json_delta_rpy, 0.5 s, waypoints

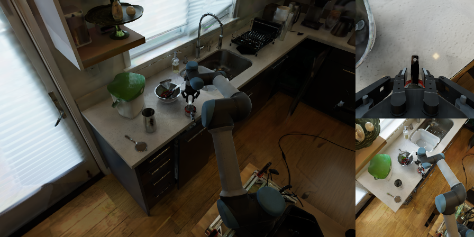R 772 -337 71, 0 0 -100, -71 -70 0, 31. Camera 15 514 1079, 50 -48 -73, -69 -72 0

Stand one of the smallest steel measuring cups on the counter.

{"arm": {"position": {"x": 1.5, "y": -2.5, "z": -17.7}, "rotation": {"roll": 0.2, "pitch": 0.2, "yaw": 0.0}, "grip": 0.00}}
